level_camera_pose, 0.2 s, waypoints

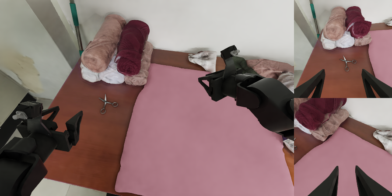R 198 349 280, -36 58 73, 89 0 45, 29. L -217 335 148, 10 40 91, 98 11 -16, 64. Base. Camera 567, 0 86 51, 100 -1 0
R550587320464558573589500545029 L446584287510540591598511484064 B500500500

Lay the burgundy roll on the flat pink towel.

R554587320467558574591499542030 L447584290509544589598512484070 B500500498
